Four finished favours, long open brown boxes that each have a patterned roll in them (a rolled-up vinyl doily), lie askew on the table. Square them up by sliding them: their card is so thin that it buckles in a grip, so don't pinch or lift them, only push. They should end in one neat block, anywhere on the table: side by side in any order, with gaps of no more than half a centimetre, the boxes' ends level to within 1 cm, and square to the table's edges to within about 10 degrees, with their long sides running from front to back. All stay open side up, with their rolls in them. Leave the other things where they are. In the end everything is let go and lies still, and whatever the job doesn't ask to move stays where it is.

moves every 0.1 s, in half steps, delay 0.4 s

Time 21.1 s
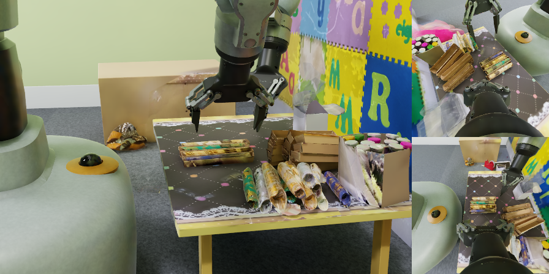C518 R511562453492587549599500516101e487449344 L529573487483589458408500538000e464465538

L474512497
L480502498
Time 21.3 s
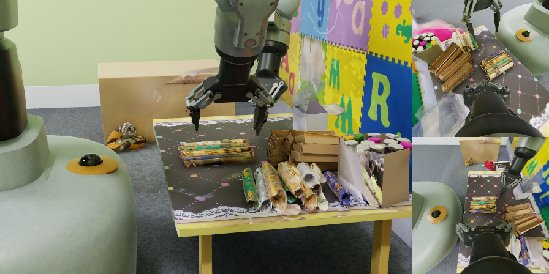C518 R511562453492587549599500516101e487449344 L529576487483589458408500538000e464466537

L486500499
L498486500
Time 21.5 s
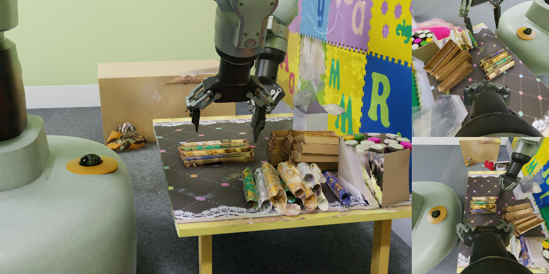C518 R511562453492587549599500516101e487449344 L527579487483589458408500538000e463467537

L506474503
L509458504500498498516
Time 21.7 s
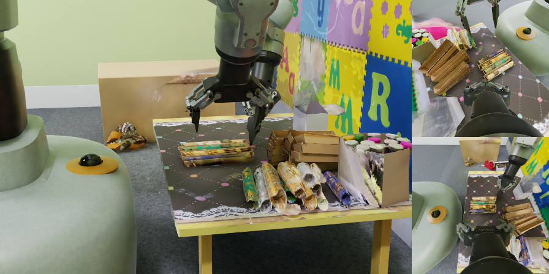C518 R511562453492587549599500516101e487449344 L525580486483589458408500538000e462467539

L509452506500496498516
L498452512498488500531
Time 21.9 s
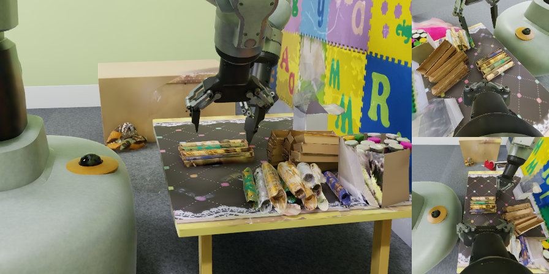C518 R511562453492587549599500516101e487449344 L524580486482589458408500538000e462467540

L489458516498482502521
L477466522498478502531
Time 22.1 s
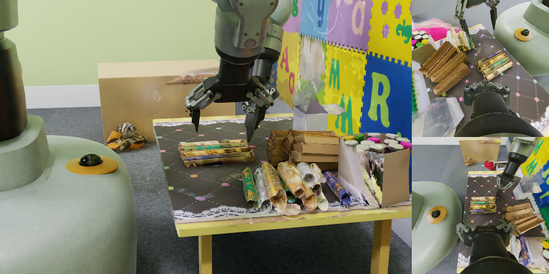C518 R511562453492587549599500516101e487449344 L525577486483589458408500538001e462465541

L472470517496478499521
L466476518496478499531
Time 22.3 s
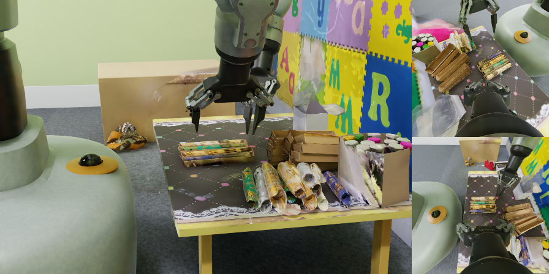C518 R511562453492587549599500516101e487449344 L525573487484589458407500536016e460463543

L464478517496476501522
L462482515496476501532e437500551
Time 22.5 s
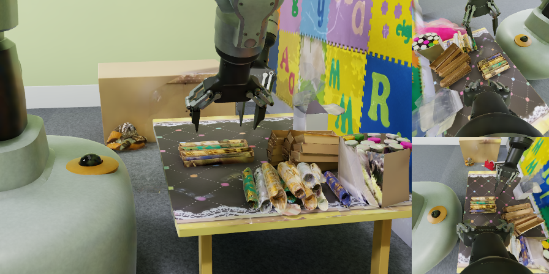C518 R511562453492587549599500516101e487449344 L524569490487589457404499528033e457460548

L464484515496476499522e434504548
L461488511496476499528
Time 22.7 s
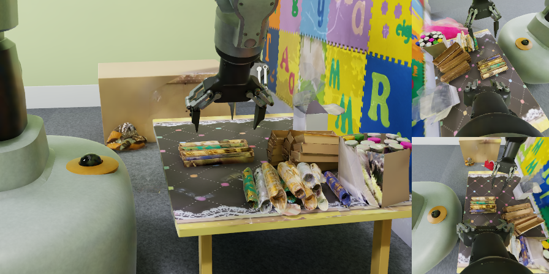C518 R511562453492587549599500516101e487449344 L521567493491589455402500520051e452458554

L459490510496476499518
L461490513496474501511
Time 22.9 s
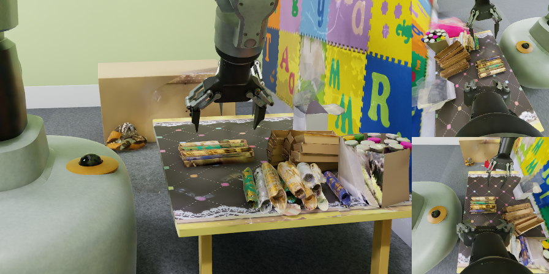C518 R511562453492587549599500516101e487449344 L518565495495588454401500511069e446457559

L460488515496474501500
L476490508496486499500
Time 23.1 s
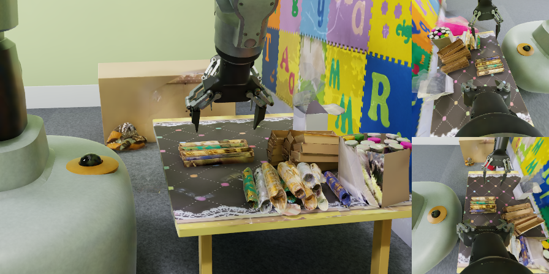C518 R511562453492587549599500516101e487449344 L515564497500588453400500501087e440457564

L488494498
L499496494
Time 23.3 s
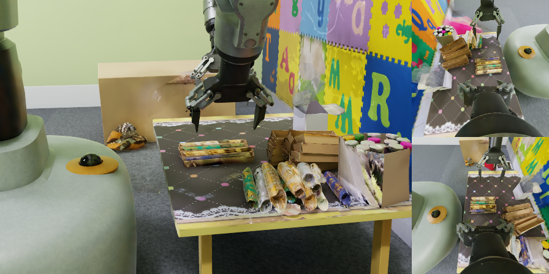C518 R511562453492587549599500516101e487449344 L512563499504588452400501492100e433457568

L501498496
hold
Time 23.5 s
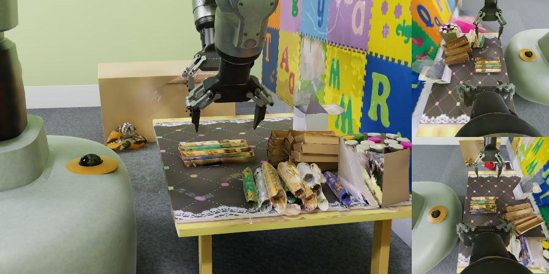C518 R511562453492587549599500516101e487449344 L509563501508587452401500484101e428456571

hold
hold
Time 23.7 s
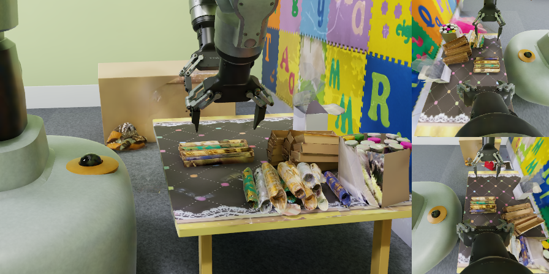C518 R511562453492587549599500516101e487449344 L508562501508587451401500483101e427456571

hold
hold
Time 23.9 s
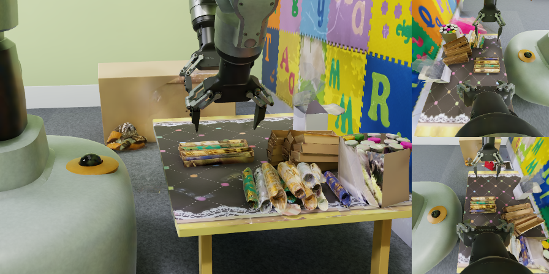C518 R511562453492587549599500516101e487449344 L508562501509587451401500483101e427456571

hold
hold
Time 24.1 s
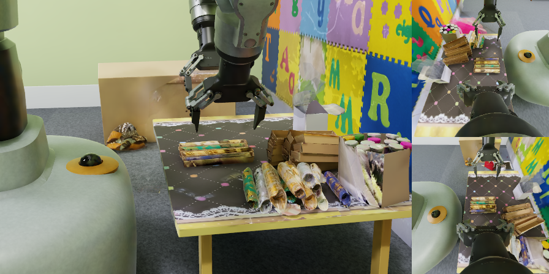C518 R511562453492587549599500516101e487449344 L508562501509587451401500483101e427456571

hold
hold
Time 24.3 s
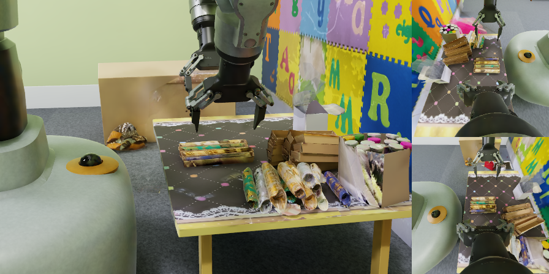C518 R511562453492587549599500516101e487449344 L508562500509587451401500483101e427456571

hold
hold
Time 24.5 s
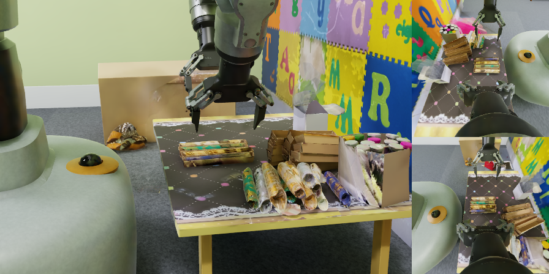C518 R511562453492587549599500516101e487449344 L508562500509587451401500483101e427456571

hold
hold
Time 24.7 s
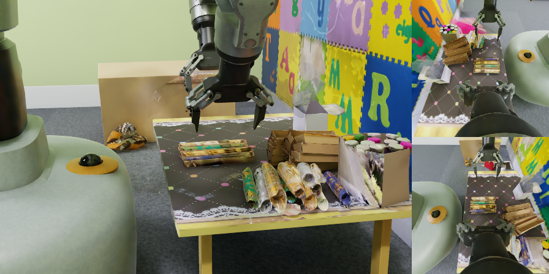C518 R511562453492587549599500516101e487449344 L508562500509587451401500483101e427456571

hold
hold
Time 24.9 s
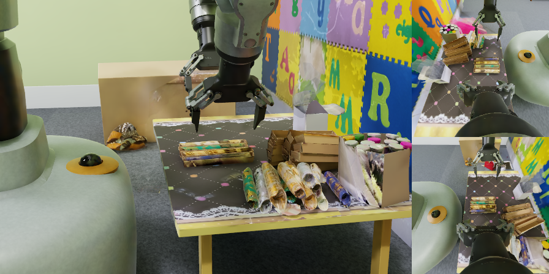C518 R511562453492587549599500516101e487449344 L508562500509587451401500483101e427456571

done
